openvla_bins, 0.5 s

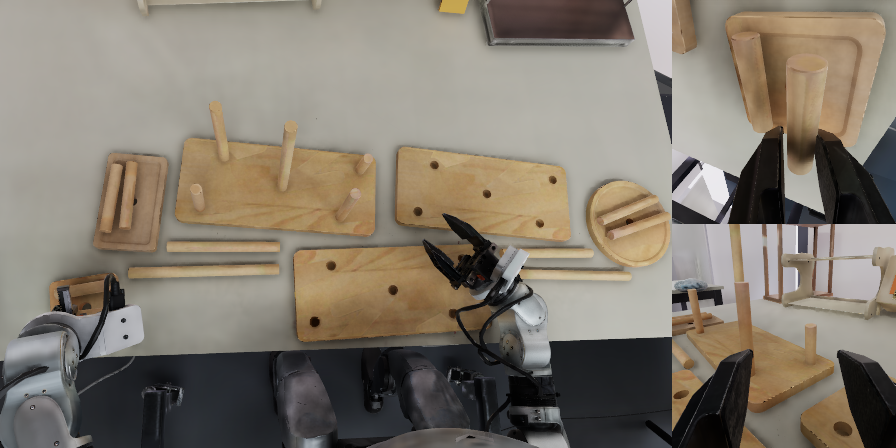R 145 13 664, -73 -68 -8, 62 -71 33, 46. L -344 122 599, -39 -8 92, 8 99 12, 14. Camera 704, 16 -26 -95

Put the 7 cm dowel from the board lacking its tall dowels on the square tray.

128 128 128 128 128 128 145 127 127 132 128 128 128 0
